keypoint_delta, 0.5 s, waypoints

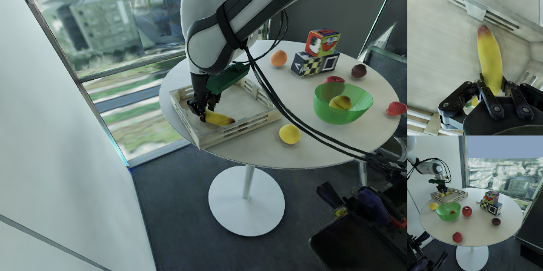R -22 419 510, 0 100 -2, -69 -2 -72, 36. Camera 448, -6 71 70, 100 8 0

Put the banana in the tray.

R494505505477499481526501533
